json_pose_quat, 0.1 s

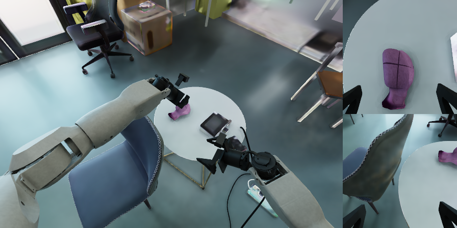R 438 -73 843, 47 75 -47, 85 -53 0, 89. L 729 15 820, 43 -42 -80, -70 -71 0, 89. Base. Camera 160 58 1455, 59 0 -80, 0 -100 0
{"right": {"position": [0.438, -0.073, 0.843], "rotation": [0.252, -0.749, -0.416, -0.451], "gripper": 0.089}, "left": {"position": [0.729, 0.015, 0.820], "rotation": [0.120, 0.877, -0.361, 0.294], "gripper": 0.089}, "base": [0.000, 0.000, 0.000]}

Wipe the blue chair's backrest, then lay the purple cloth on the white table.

{"done": true}
